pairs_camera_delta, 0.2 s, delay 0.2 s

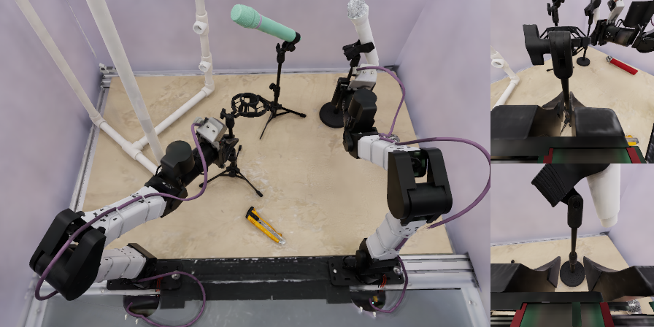R 313 -230 1015, 12 -81 57, 99 10 -6, 50. L -33 -67 898, 66 -62 41, 75 57 -34, 9. Camera 964, 0 -48 -88

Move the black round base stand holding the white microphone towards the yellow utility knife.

R: position x=+5 y=-21 z=+11 rotation rx=+0.0 ry=-0.1 rz=-0.2 grip=-1 | L: position x=+0 y=+0 z=+0 rotation rx=-0.1 ry=-0.1 rz=+0.0 grip=-9
